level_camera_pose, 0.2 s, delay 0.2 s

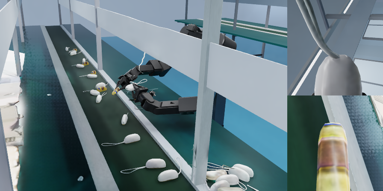R -177 666 1949, -57 38 -73, -64 -77 9, 21. L -63 594 1786, -56 -42 71, -33 90 27, 29. Camera 808, 0 34 94, 100 0 0
R456666737443538427436423509021 L484648697444458571467590527029

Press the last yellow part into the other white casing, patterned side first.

R465657734440529425460408497015 L484648697444458571467590527016
